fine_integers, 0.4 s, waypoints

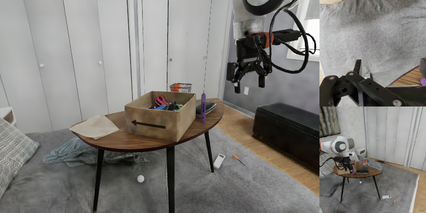R 411 36 147, -7 -11 -99, 30 94 -13, 88. Camera 32 614 304, 82 -49 -31, -52 -85 -3
41072,3554,14708,-4761,-30478,1913,8751

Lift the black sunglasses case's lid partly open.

54353,2544,11784,-12819,-28701,65,8820
